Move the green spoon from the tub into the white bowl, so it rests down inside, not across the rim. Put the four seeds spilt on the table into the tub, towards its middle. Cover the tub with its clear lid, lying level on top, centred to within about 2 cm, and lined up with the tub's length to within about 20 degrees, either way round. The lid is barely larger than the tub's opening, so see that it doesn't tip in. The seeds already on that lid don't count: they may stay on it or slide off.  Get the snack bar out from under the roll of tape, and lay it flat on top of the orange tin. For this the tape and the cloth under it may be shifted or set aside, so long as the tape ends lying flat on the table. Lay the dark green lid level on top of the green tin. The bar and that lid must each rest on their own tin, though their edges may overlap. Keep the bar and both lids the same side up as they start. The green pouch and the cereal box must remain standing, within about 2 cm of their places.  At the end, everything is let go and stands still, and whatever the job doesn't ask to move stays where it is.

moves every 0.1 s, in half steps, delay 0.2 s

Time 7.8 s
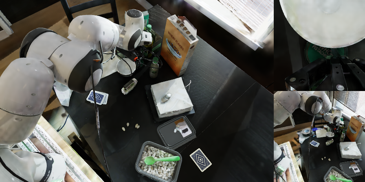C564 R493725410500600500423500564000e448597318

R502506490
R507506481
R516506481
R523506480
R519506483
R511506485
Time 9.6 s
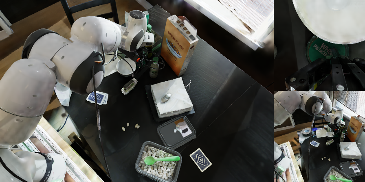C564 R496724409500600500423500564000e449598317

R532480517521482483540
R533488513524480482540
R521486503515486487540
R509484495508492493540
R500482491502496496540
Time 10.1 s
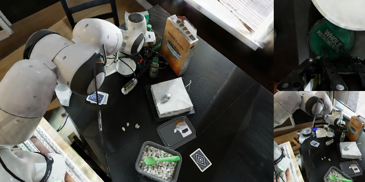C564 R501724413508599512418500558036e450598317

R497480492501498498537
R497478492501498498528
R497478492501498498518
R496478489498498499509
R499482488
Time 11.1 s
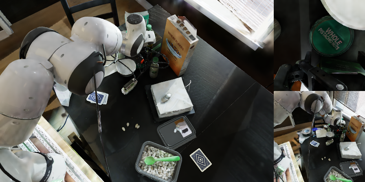C564 R502722412510598514417500555088e450594315

hold
hold
R500502504
R500502504
R502500505
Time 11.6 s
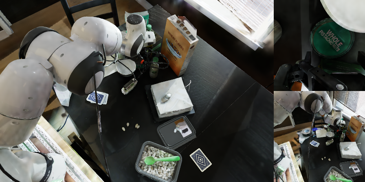C564 R502722412510599514417501555088e450594315

R502500505
R502500505
R502502505
R500502504
R500504504
R498504504
R498504504
R498504504
R499504502
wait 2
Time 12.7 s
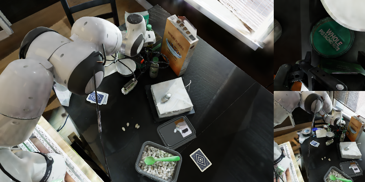C564 R502722412510599514417501555088e450594315

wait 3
R504510502
R507520503
R509528504
R509530504
R507526503
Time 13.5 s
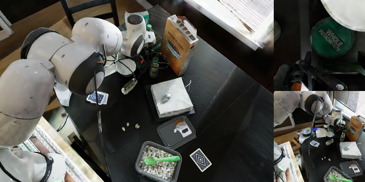C564 R502723412510599514417501555088e450595316

R507520503
R505514503
R504510502
R504506502
R504504502
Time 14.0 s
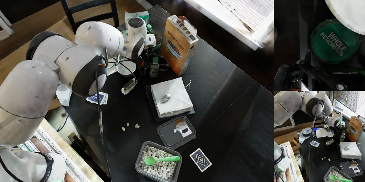C564 R502728412509599513417500555088e451599316

R504502502
hold
hold
hold
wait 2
R500500500503500499495
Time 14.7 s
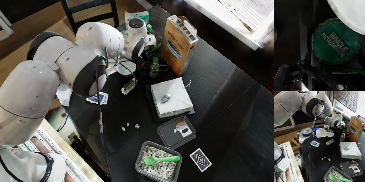C564 R503728412510599513417501555088e451600317

R498500499501500498495
R499500497500500500492
R497500496500500500495
R497498496500500500488
R495500496500500500490
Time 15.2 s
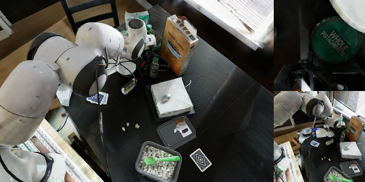C564 R503728413510598514417501555081e451600317

R495500496500500500460
R495500496499500502460
R496500494499500502460
R496500494
R496500494
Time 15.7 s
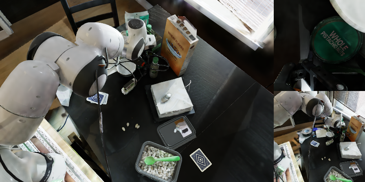C564 R503728413510598515417501555080e451600317

R496500494
R497500496
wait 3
R503474493503500499490
R507448486506498496490
R510428487507498494490
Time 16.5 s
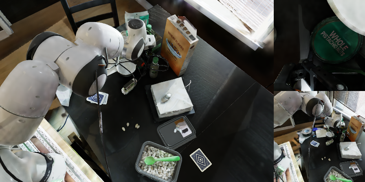C564 R503728412510598514417501555080e451599316

R514414489507498494490
R511410492506496496490
R506414496506496496490
R501410498505498498490
R496406498
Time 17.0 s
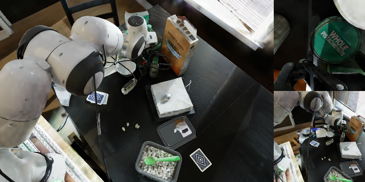C564 R505718410512598517416501555080e451591313

R474392499505498498490
R454382498506496496490
R439368522506494496490
R432358546506492496490
R430372578504492497490
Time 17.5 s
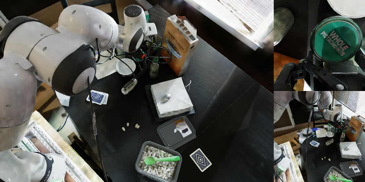C564 R502702411513597521415500553080e448580309

R429392599498494499490
R423428623496496500490
R418456643494496499490
R412486651493496501490
R411512657490496502490
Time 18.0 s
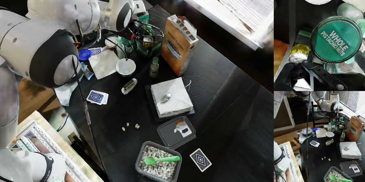C564 R487682424512597522412500547080e440573309

R419548650493496501490
R429576643494494499490
R475606619503496495490
R518622594511498492490
R560606566514502489490
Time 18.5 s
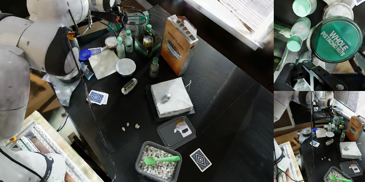C564 R465686445507598517409499540080e434588322

R584578546517504488490
R588548534518504486490
R582526527518502486490
R564516523515502487490
R548514520510500489490
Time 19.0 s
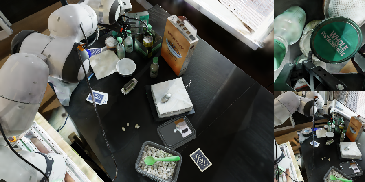C564 R471705452508597523409498541080e435607328

R531516519507500490490
R522518519504500491490
R520512518504500491490
R522506519504500491490
R521500521504500491490
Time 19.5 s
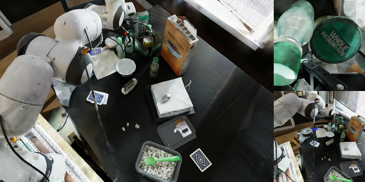C564 R476709452510596526409498542080e437610327

R521496521504500491490
R520494518504500491490
R518496517504500491490
R517496517503500493490
R513496515503500495490
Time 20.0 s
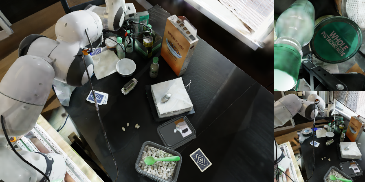C564 R477710453510596526409498542080e437611327

R508494511
R504494506
R499496502
hold
R497498496
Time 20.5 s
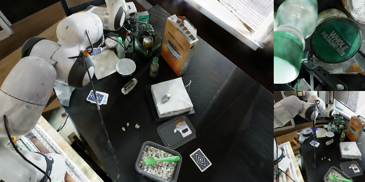C564 R479709455513595528409500541080e436614328

R498500495
R500500496
R500500496
R500500496
hold
